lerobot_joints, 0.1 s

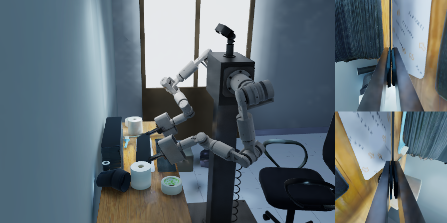R joints -44 85 -15 -94 -12 104 16, 441 -253 53, 85 -20 -49, 50 -2 87, 1. L joints -74 -98 148 -97 64 51 27, 445 105 56, 84 -23 -49, -50 1 -87, 1. Camera 523 1713 928, -10 -93 -34, -99 11 0
{"right_j1.pos": -44.1, "right_j2.pos": 84.7, "right_j3.pos": -15.0, "right_j4.pos": -94.2, "right_j5.pos": -11.8, "right_j6.pos": 103.8, "right_j7.pos": 16.2, "right_grip.pos": 2, "left_j1.pos": -73.6, "left_j2.pos": -97.6, "left_j3.pos": 147.8, "left_j4.pos": -96.6, "left_j5.pos": 64.3, "left_j6.pos": 50.8, "left_j7.pos": 27.4, "left_grip.pos": 1}

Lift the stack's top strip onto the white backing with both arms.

{"right_j1.pos": -44.0, "right_j2.pos": 84.4, "right_j3.pos": -15.4, "right_j4.pos": -94.5, "right_j5.pos": -11.8, "right_j6.pos": 103.5, "right_j7.pos": 16.3, "right_grip.pos": 44, "left_j1.pos": -73.6, "left_j2.pos": -97.7, "left_j3.pos": 147.8, "left_j4.pos": -96.4, "left_j5.pos": 64.5, "left_j6.pos": 50.9, "left_j7.pos": 27.5, "left_grip.pos": 44}
